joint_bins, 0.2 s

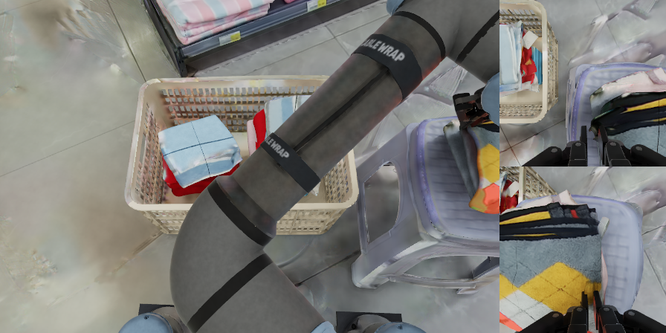R joints -123 -85 -86 -101 106 -39, 334 -540 587, 11 25 -96, 10 -96 -24, 9. L joints -136 -116 -45 -102 94 -50, 392 -334 621, 14 -5 -99, 6 -100 5, 16. Camera 56 42 1164, 40 2 -92, 3 -100 -1

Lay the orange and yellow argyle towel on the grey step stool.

126 127 126 131 128 126 0 127 128 125 131 128 127 0
